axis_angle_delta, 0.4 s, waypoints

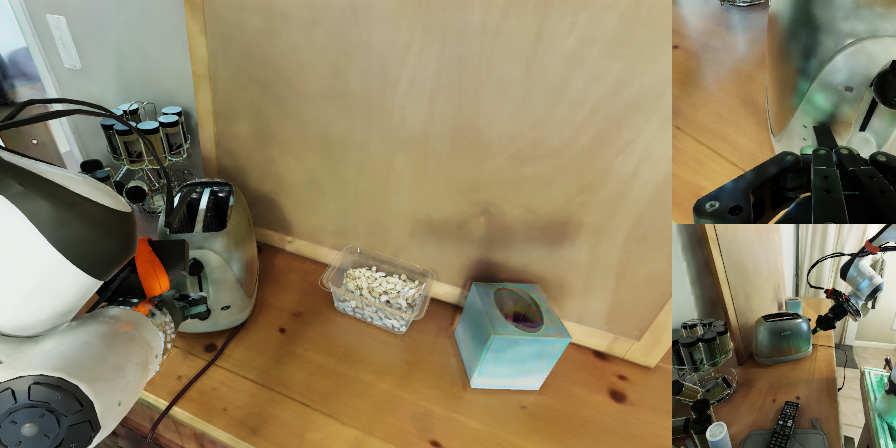R 341 -164 107, 66 49 -56, 59 -80 -1, 0. Camera 93 -550 549, 73 34 -59, 46 -89 5

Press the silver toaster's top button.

position: -2.2 -1.6 -0.3; rotation: -0.67 0.45 0.59 1.2
